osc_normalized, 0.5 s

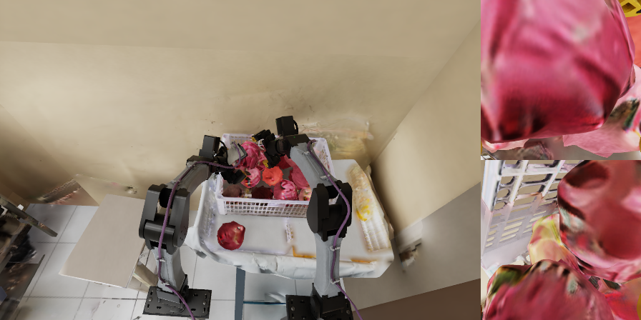R 534 -25 169, 46 51 -73, -55 -48 -68, 92. L 472 67 143, 50 -59 -63, -82 -55 -13, 93. Camera -93 40 885, 62 2 -78, 5 -100 2

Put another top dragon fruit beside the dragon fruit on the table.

[-0.012, 0.017, -0.022, 0.001, 0.001, -0.005, -1.00, 0.016, -0.021, -0.017, 0.006, -0.002, -0.004, -1.00]
